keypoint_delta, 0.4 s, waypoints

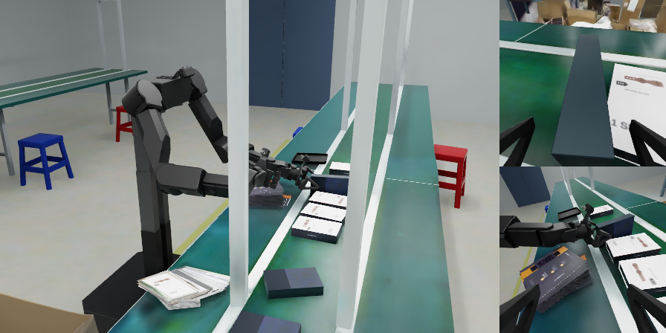R 73 617 1608, 45 26 86, 85 17 -50, 91. L 306 765 1881, 93 35 -13, -14 0 -99, 99. Camera 832, 0 34 94, 100 0 0

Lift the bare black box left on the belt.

R500503500505501498496502501 L501498500499498495500498504
